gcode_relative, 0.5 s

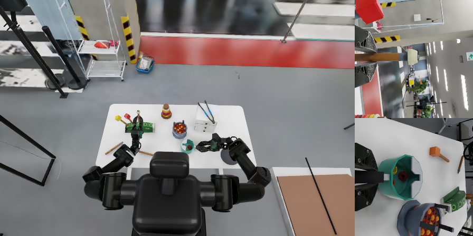R 423 -199 53, 11 81 -58, 99 -14 -1, 20. L 607 252 171, 100 2 6, 2 -99 -10, 14. Camera -169 -22 1339, 55 -1 -83, 1 -100 2

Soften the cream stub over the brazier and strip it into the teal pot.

T1 G91 G1 X0.0 Y0.0 Z0.0 A0.0 B0.0 C0.0 S0.0
T2 G91 G1 X0.7 Y-37.6 Z21.1 A18.6 B-6.6 C-5.5 S0.0
